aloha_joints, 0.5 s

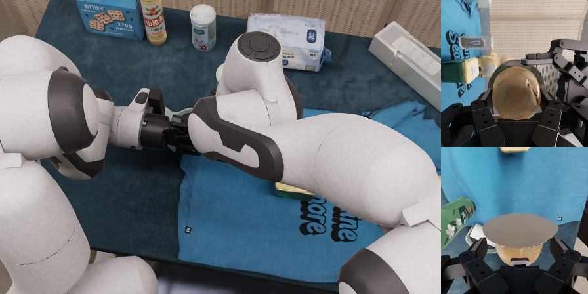R joints 24 -1 13 -135 12 138 73, 399 83 214, -2 16 -99, -100 0 2, 85. L joints 28 21 -12 -142 -73 89 27, 398 101 198, 0 -100 0, -1 0 100, 61. Camera -115 0 1237, 43 8 -90, 17 -98 0
[0.492, 0.365, -0.208, -2.471, -1.273, 1.546, 0.469, 0.71, 0.423, -0.014, 0.232, -2.354, 0.218, 2.412, 1.282, 1.00]

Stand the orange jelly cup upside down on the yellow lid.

[0.489, 0.365, -0.208, -2.470, -1.273, 1.547, 0.469, 0.25, 0.426, -0.006, 0.236, -2.386, 0.222, 2.475, 1.277, 1.00]
